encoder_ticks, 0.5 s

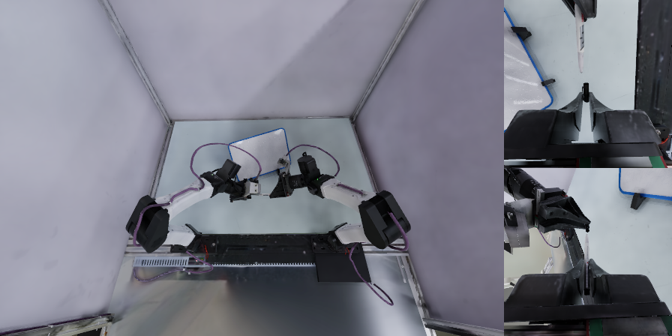R joints 29 79 36 2 -53 20, 189 -39 130, 2 92 -40, 57 -33 -75, 9. L joints -38 78 45 -30 29 49, 193 78 92, 2 -65 -76, -100 5 -7, 11. Camera -159 26 948, 51 2 -86, 0 -100 -3
2378,2952,2458,2069,1446,2275,9,1618,2930,2564,1708,2383,2609,11

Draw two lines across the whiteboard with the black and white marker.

2363,2936,2462,2031,1421,2251,0,1621,2914,2555,1693,2380,2613,0
